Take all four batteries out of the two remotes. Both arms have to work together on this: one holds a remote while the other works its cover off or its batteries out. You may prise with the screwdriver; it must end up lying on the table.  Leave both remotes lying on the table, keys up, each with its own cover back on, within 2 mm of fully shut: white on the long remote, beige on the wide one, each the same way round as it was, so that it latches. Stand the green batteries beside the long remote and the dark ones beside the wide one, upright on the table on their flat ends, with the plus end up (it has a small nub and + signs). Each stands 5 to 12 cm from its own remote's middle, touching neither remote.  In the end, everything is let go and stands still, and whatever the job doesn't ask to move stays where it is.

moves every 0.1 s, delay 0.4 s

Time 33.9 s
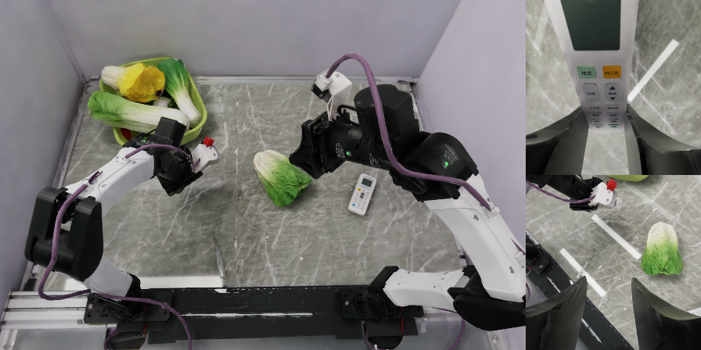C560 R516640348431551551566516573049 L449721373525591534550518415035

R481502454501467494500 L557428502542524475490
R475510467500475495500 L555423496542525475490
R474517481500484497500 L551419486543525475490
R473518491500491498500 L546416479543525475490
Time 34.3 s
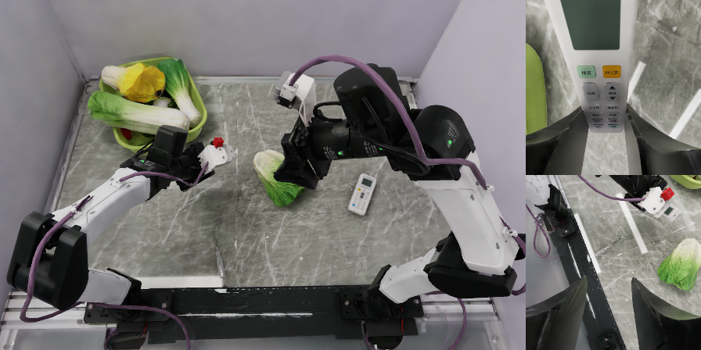C560 R506632334420556522533510594049 L464710377549570552540535415035

R480512496501495500500 L540415469543525475490
R486501498502496503500 L535414461544525475490
R491494499503498504500 L528415452544524476490
R494494499503498504500 L522416445545524476490
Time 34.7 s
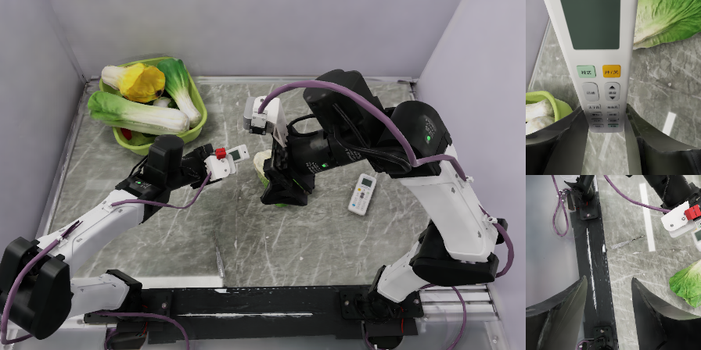C560 R499635325421561503511510599049 L477695375572540557532554422035

R495495498502498503500 L513419437545523476490
R496495498502498503500 L506422432545522476490
R498495498502498502500 L497429425545521476490
R499496499 L491434421545520476490
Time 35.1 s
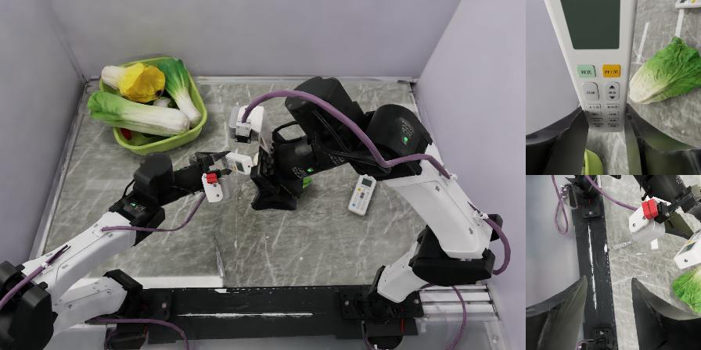C560 R496638325422562501509511599049 L486677364588507547528572436035

R500497499 L485443421543518477490
R500497499 L481450421541517478490
R500497499 L488456433534513480490
R500497499 L496460444528510483490
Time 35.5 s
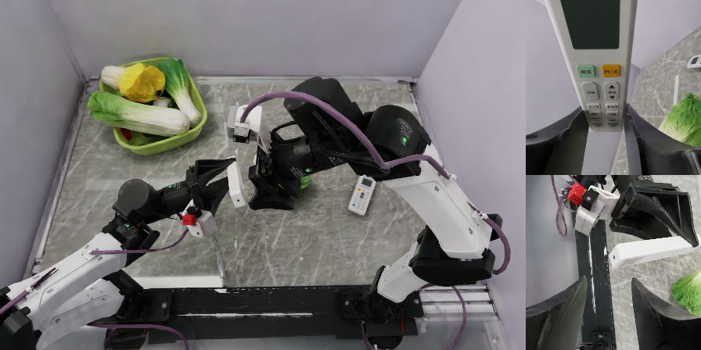C560 R495638325421561500508510599049 L489657344594474521533586462035

R500498500 L508468463519505488490
R500498500 L514473479512500492490
L510477494507496493490
L504482504503494494490
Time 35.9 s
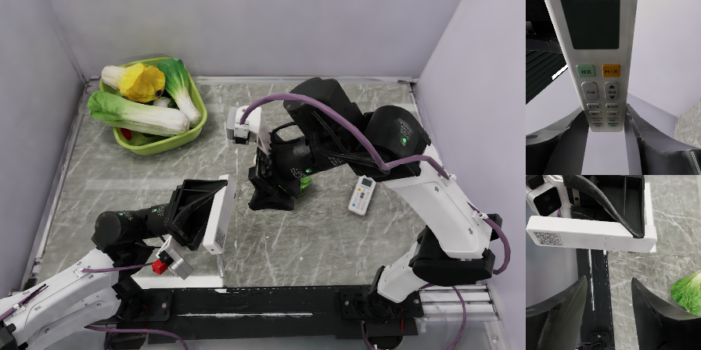C560 R495638324421561500507509599049 L487646325590457496542589482035

L499489508501494495490
L497490507501495495490
L496490505501496495490
L496489504501496495490
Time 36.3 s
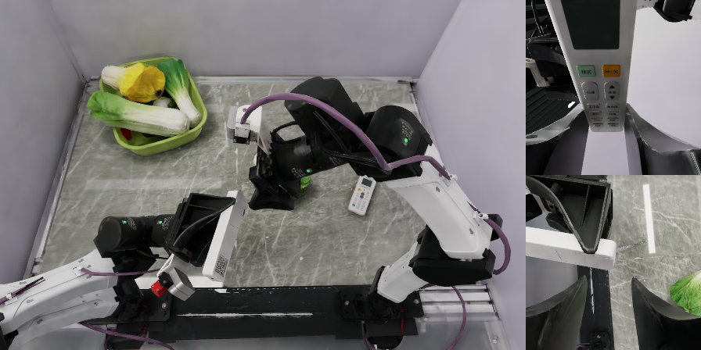C560 R495637324420560500507509599049 L491641315587454483545589490035

L495489503501497495490
L496489501501498496490
L496491499502499496490
L497494498
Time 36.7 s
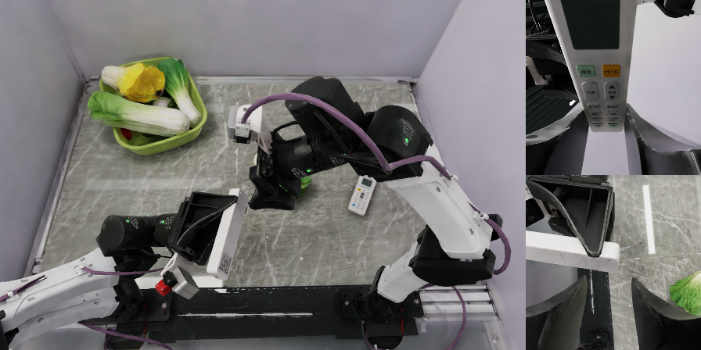C560 R495637324420560500507509599049 L492641317587453486546588491035

L499498498
hold
L501502499
L501503500
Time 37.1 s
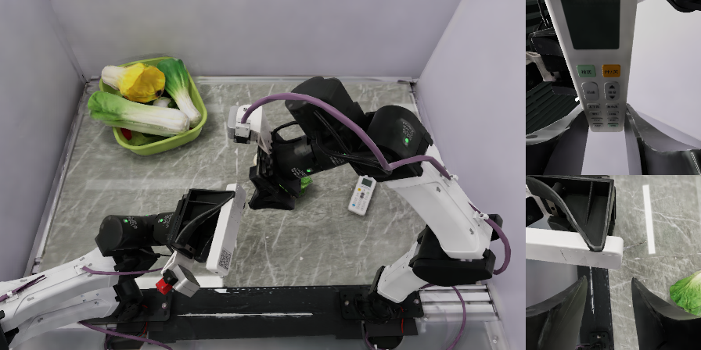C560 R495637324420560500507509599049 L491638317586451487549587492035

L501503500
L501503500
L501503499
L501502499
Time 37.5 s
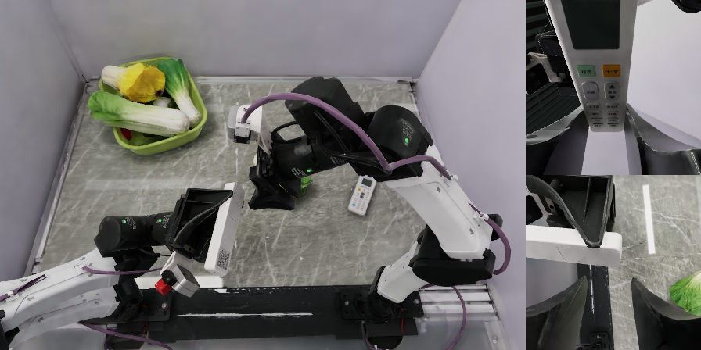C560 R495637324420560500507509599049 L490637317585449487550586494035

L501502500
L501503500
R498501500498498500500 L501503500
R495501499496495501500 L501502500
R492501499495492501500 L501502500
R491501498494491501500 L501502500
R493500498494490501500 L501502500
R495501497493490501500 L501502500
R496501496493490500500 L501502501
R497502495492490500500 L501502500
R499501495494492500500 L500502500
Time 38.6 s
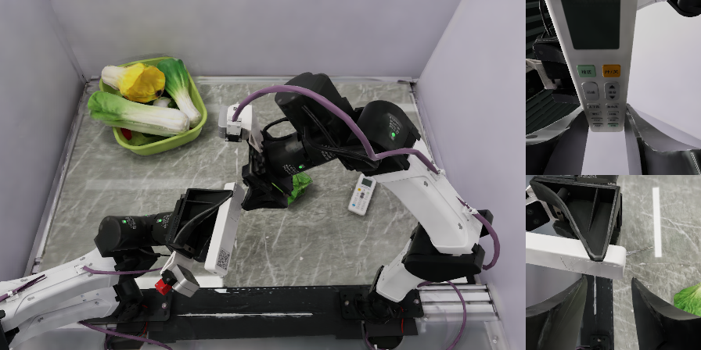C560 R490638324420559491499514599049 L490637317585449487550586494035

R502502496496494500500 L501502500
R502502496497496500500 L501502501
R503501497498498499500 L501503501
R503502499 L500502500
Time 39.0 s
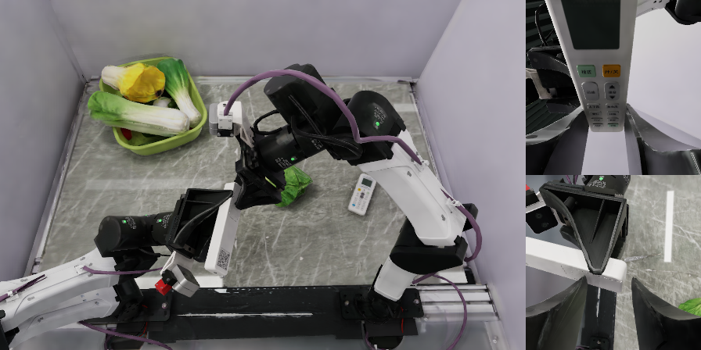C560 R488638324420558483492518598049 L490637317585449487550586494035

R503502499
R503502499
R503501500
R502500500
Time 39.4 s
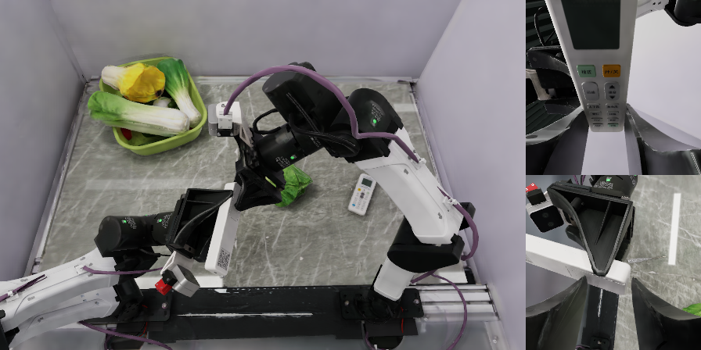C560 R488637323420557479489520597049 L490637317585449487550586494035

hold
hold
hold
hold
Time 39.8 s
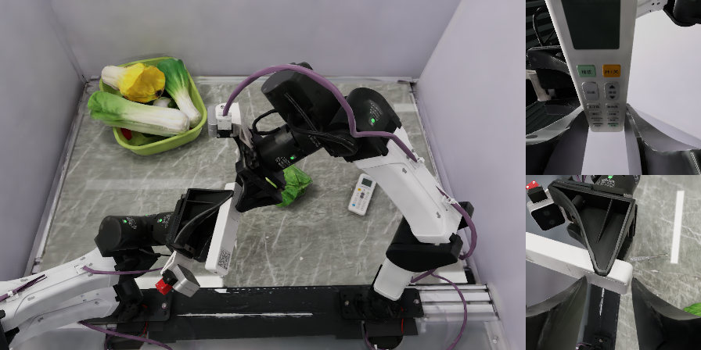C560 R488638323421558478488521597049 L490638317585450487550586494035

hold
hold
hold
hold
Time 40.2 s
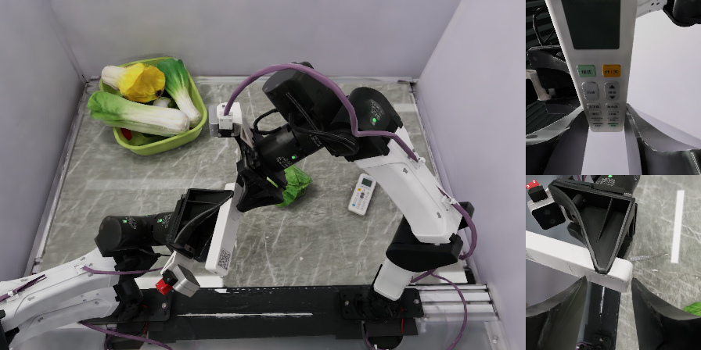C560 R489638323421558478488521597049 L491638317586450487550587494035

R500501500
R501501500
R501502500
R502503500
R502503500
R502501500
R502497500
R502497500
R502497500
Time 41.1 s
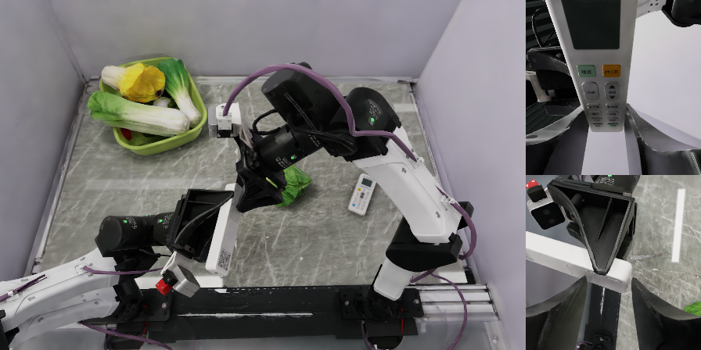C560 R489639323422558478489522597049 L491638317586450487549587493035

R502497500
R501497499
hold
hold
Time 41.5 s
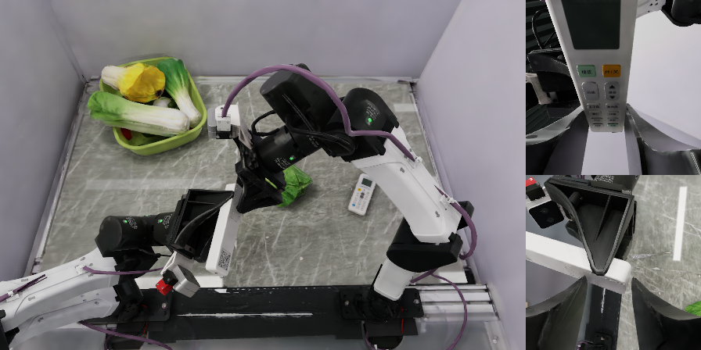C560 R489640323422558477489523597049 L491638317586450487549587493035

hold
hold
R499502500
R498503501
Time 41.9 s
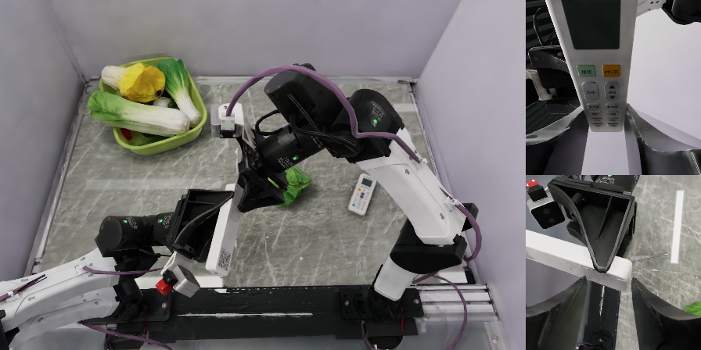C560 R489639323421557478489521597049 L491638317586450487549587493035

R497503501
R497503502
R496502502
R496503503
R494503502
R492505502
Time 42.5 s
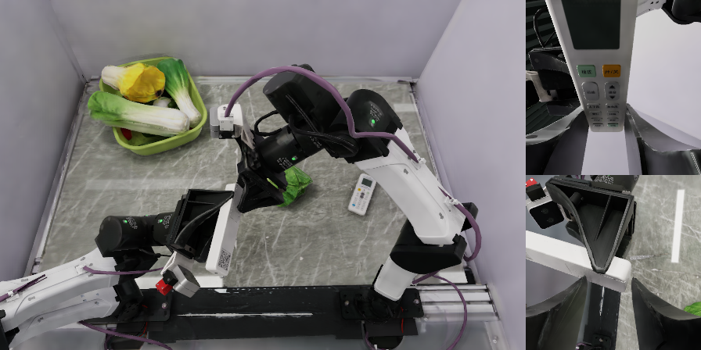C560 R489639323421558478489522597049 L491638317586450487549587493035

R491506503
R489507504
R489507505
R489507505
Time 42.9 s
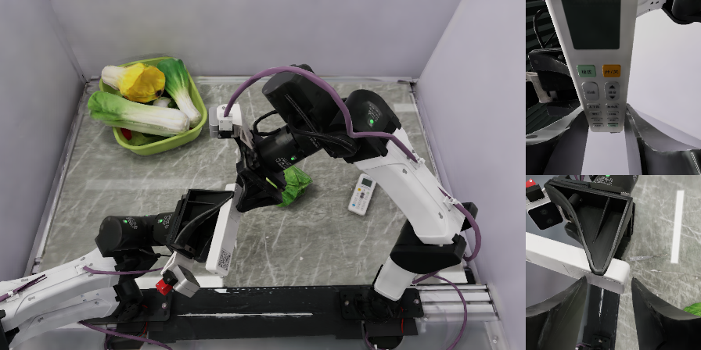C560 R488639323421557478489521597049 L491638317586450487549587493035

R489506505
R489506505
R489506505
R489506505
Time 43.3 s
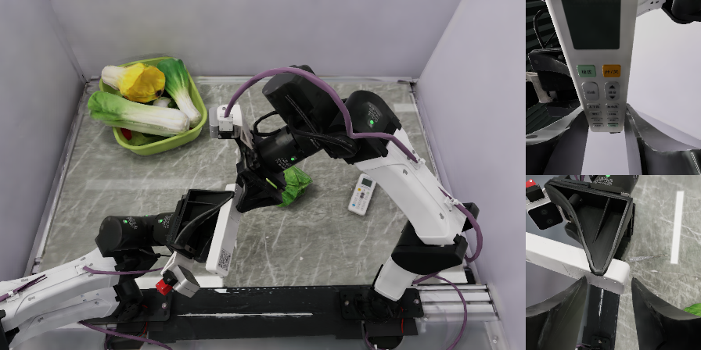C560 R488639323421557478488521597049 L491638317586450487549587493035

R490506505
R490506505
R490506505
R490506505
R490506505
R491506505
R491506506
R491506506
R491506506
